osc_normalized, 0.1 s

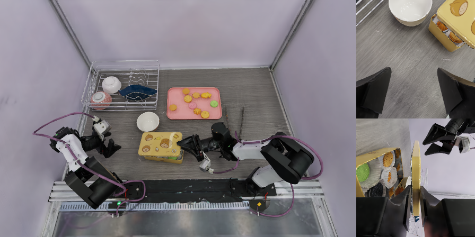R 163 20 136, -23 96 -15, 7 17 98, 14. L 197 322 134, 56 -65 -52, -76 -65 -1, 82. Camera -169 15 944, 50 1 -86, -1 -100 -2

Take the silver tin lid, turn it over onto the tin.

[-0.001, -0.001, -0.023, -0.002, -0.009, 0.003, 1.00, 0.000, 0.000, 0.000, -0.003, 0.000, 0.003, -0.84]
